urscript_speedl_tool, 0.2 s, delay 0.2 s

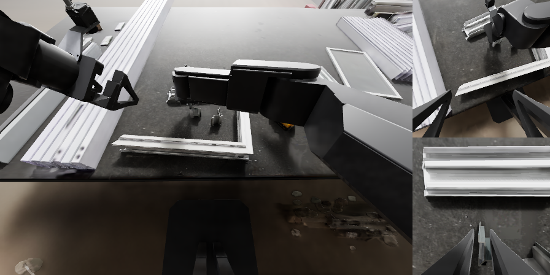R -69 427 420, -2 95 31, 100 0 8, 25. L -202 204 228, 18 88 45, 93 0 -37, 99. Base. Camera 481, 0 87 50, 100 0 0

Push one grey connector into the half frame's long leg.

speedl(in_tool([0.032, -0.028, -0.132, 0.02, 0.01, -0.03]), a=5) # right
rq_move(187) # right
speedl(in_tool([-0.070, 0.120, 0.111, -0.34, 0.06, 0.67]), a=5) # left
rq_move(103) # left
set_base([0.000, 0.000, 0.00])
